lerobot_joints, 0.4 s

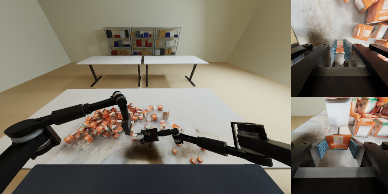R joints -49 76 -49 157 38 -122, 450 90 22, 4 92 -40, 100 -4 0, 47. L joints 10 72 -74 98 -84 36, 454 138 103, 0 0 -100, 100 -3 0, 18. Torso joints 404. Base. Camera 108 1 772, 78 0 -63, 0 -100 0
{"right_j1.pos": -48.6, "right_j2.pos": 76.0, "right_j3.pos": -48.6, "right_j4.pos": 157.2, "right_j5.pos": 38.0, "right_j6.pos": -122.2, "right_grip.pos": 56, "left_j1.pos": 10.4, "left_j2.pos": 72.0, "left_j3.pos": -73.6, "left_j4.pos": 98.3, "left_j5.pos": -84.2, "left_j6.pos": 35.7, "left_grip.pos": 21, "t1.pos": 403.9, "forward.pos": 0.0, "left.pos": 0.0, "turn_left.pos": 0.0}

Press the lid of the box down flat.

{"right_j1.pos": -48.6, "right_j2.pos": 75.8, "right_j3.pos": -48.8, "right_j4.pos": 156.8, "right_j5.pos": 37.8, "right_j6.pos": -121.9, "right_grip.pos": 54, "left_j1.pos": 10.4, "left_j2.pos": 73.4, "left_j3.pos": -72.5, "left_j4.pos": 98.3, "left_j5.pos": -84.2, "left_j6.pos": 35.5, "left_grip.pos": 21, "t1.pos": 403.9, "forward.pos": 0.0, "left.pos": 0.0, "turn_left.pos": 0.0}
